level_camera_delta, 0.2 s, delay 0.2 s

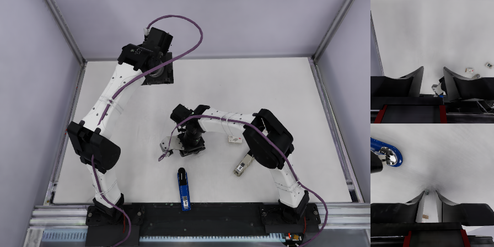R 3 945 421, -24 97 -10, -43 -2 90, 32. L -114 694 568, -3 80 60, 100 0 5, 58. Camera 963, -3 87 50, 100 3 0

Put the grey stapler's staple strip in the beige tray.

R505506497499500499499 L500500500500500500501
